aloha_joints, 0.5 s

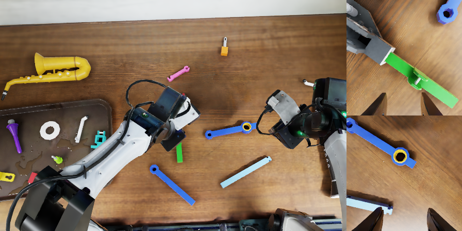R joints -12 73 56 -58 -15 -48, 265 -259 154, 31 19 -93, 63 -78 5, 41. L joints -37 94 61 -37 4 17, 283 24 95, 23 -27 -94, -80 -60 -3, 31. Camera 27 35 890, 36 -1 -93, -4 -100 0
[-0.639, 1.633, 1.069, -0.638, 0.073, 0.294, 0.34, -0.212, 1.270, 0.984, -1.010, -0.254, -0.831, 0.44]

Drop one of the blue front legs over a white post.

[-0.438, 1.324, 0.924, -0.703, 0.051, 0.211, 0.34, -0.090, 1.426, 1.026, -0.963, -0.285, -1.043, 0.44]
